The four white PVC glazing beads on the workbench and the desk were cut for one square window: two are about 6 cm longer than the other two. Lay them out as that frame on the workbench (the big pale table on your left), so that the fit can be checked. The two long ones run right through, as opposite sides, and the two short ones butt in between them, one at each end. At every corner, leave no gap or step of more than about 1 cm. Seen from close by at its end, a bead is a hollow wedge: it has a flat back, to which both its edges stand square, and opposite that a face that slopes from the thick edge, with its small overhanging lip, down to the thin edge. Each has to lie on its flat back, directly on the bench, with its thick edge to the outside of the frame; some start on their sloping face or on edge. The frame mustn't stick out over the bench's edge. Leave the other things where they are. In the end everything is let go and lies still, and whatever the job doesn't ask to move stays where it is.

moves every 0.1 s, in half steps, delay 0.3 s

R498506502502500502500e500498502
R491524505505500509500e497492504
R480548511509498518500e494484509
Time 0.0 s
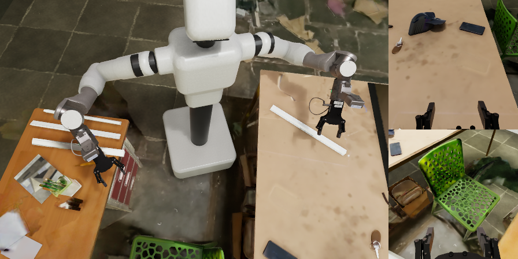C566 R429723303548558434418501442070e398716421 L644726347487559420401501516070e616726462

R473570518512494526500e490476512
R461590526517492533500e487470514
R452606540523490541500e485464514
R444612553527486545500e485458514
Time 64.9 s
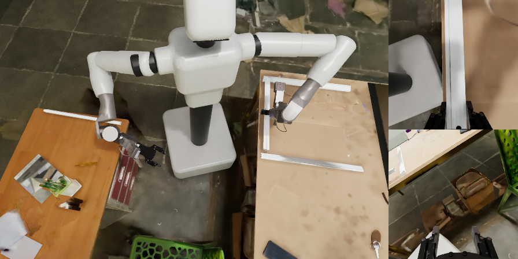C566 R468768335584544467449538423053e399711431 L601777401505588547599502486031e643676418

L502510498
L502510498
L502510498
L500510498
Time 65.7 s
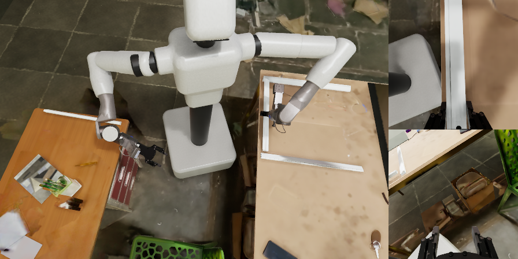C566 R468768335584544467449538423053e399711431 L601781401505588547599502486031e643677416

L500510498
L501510496
L501510496
L500510498
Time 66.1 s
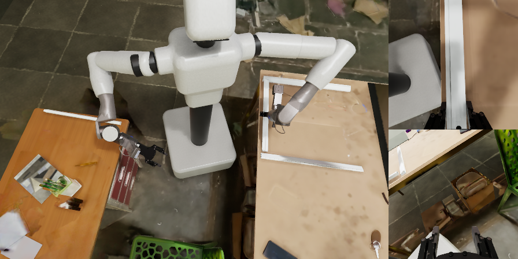C566 R468768335584544467449538423053e399711431 L601783401505588547599502486031e643678415

L500510498
L500508498
L501506496
L501502496
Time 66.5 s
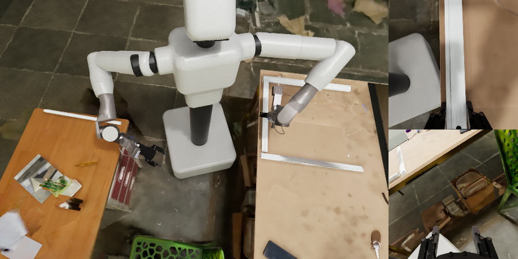C566 R468768335584544467449538423053e399711431 L601784401505588547599502486031e643679414

hold
hold
L500500498500500500524
L500500498500500500524
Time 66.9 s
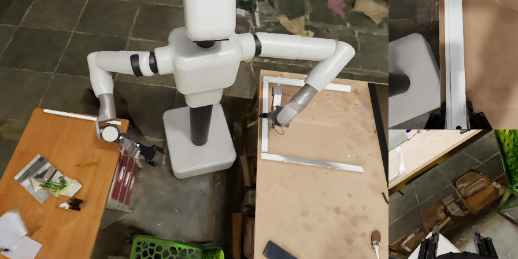C566 R468768335584544467449538423053e399711431 L601785401505588547599502486031e643679414

L498466498500500500520
L498430500500500500505
L501452496
L501486496
hold
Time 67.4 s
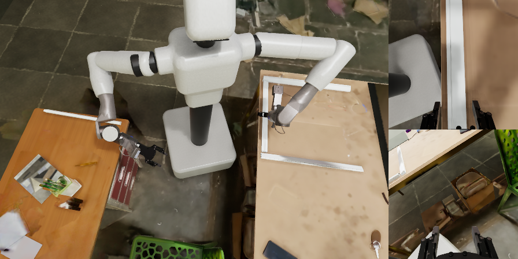C566 R468768335584544467449538423053e399711431 L600780401505588548599502486052e643678415

hold
hold
R488504500497502504500e501498504
R460514499492502511500e502494513
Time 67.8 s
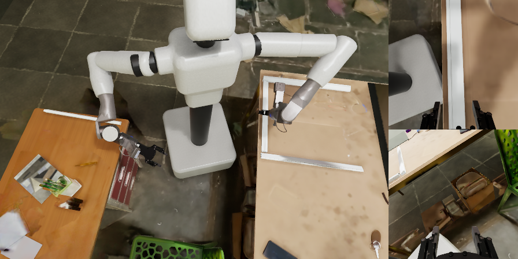C566 R468768335584544467449538423053e399711432 L600776400506588547599501486052e643675417

R420530502486502522500e502486521
R380544512480500533500e505478529
R347554530480496543500e508470538
R316558555485492552500e509464544
R297554584490488557500e510456546
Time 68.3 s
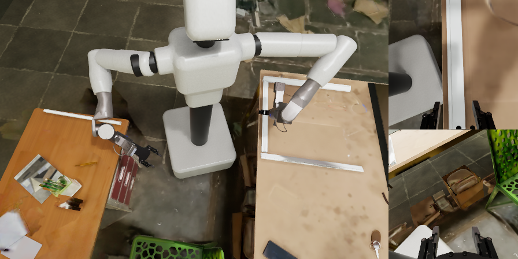C566 R453773335577551462445521419053e399708436 L601776401506588547599501486052e643675417

R283546616497482562500e512450547
R278532646509478565500e513446545
R280512667520476562500e513444541
R295490675525476555500e512444535
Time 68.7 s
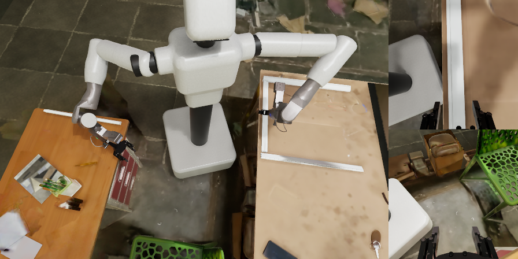C566 R414784351555575463453491412053e401700444 L600776401506588547599501486052e643675417

R320472674528480548500e513448529
R351460657530484540500e512454522
R392458621525488529500e509464516
R436470574515494517500e505478509
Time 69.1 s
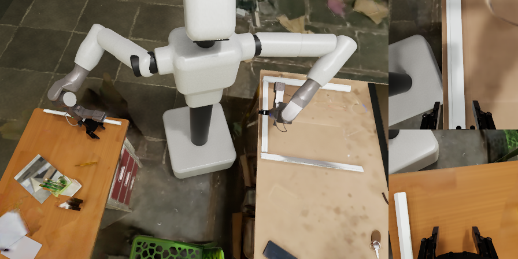C566 R373784385524596485475491404053e404691451 L600776401506588547599501486052e643675417

R474486530505498507500e501490504
R494496509
hold
hold
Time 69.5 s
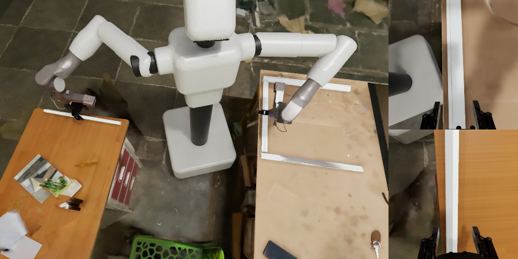C566 R358778402511599497481499402053e406686454 L600776401506588547599501486052e643675417

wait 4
R496502501
R494504501
R492506501502500500500
R494508499e499520496
R494510499e501522496
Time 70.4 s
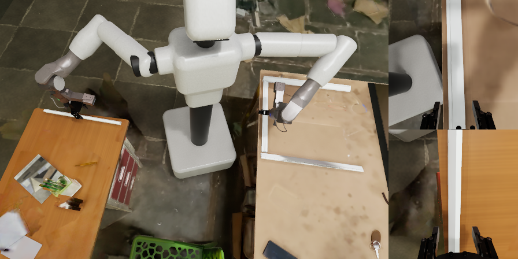C566 R357778403511599497481500402053e406686454 L600776401506588547599501486052e643675417

R493508495
R494506499500500500500
R498510498
R501512496
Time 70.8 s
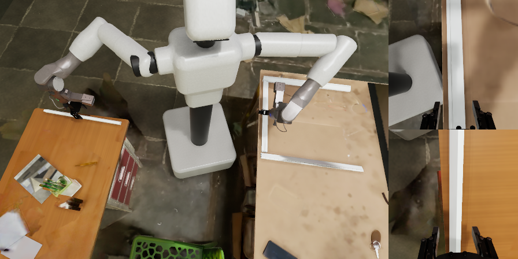C566 R356779404511599498481500402053e405688453 L600776401506588547599501486052e643675417

R501512496
R501512496
R503512496
R503512496
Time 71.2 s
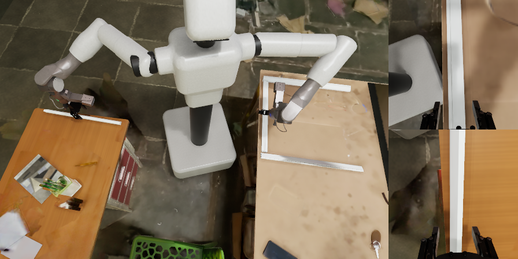C566 R355781404511599499481501402053e405689453 L600776401506588547599501486052e643675417

R501512496
R501512496
R501512494
R503512494
